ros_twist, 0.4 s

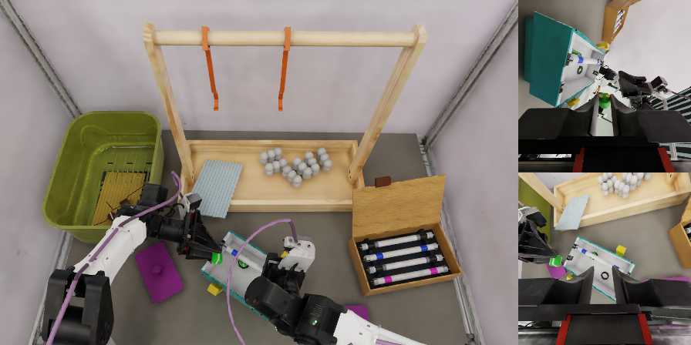R 243 -43 198, 83 8 -55, -7 -97 -25, 38. L 294 100 169, -6 -93 -36, 25 -37 90, 23. Camera 4 -2 1050, 50 0 -86, 1 -100 1

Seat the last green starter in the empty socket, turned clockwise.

right_twist: {linear: {x: -0.015, y: 0.114, z: 0.029}, angular: {x: -0.12, y: -0.20, z: 0.33}}
right_gripper: {position: 0.039}
left_twist: {linear: {x: 0.042, y: -0.029, z: 0.007}, angular: {x: -0.19, y: 0.32, z: 0.46}}
left_gripper: {position: 0.000}
